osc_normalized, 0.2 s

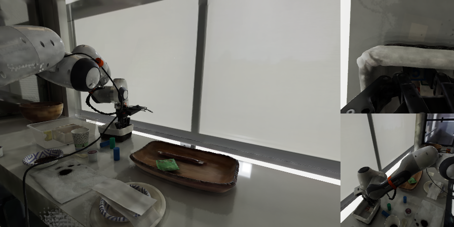R 750 308 43, 9 3 -100, -98 -19 -10, 29. Camera 1 -468 407, 85 49 -21, 50 -86 3

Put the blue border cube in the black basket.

[0.009, 0.003, -0.004, 0.000, -0.005, -0.001, 0.06]
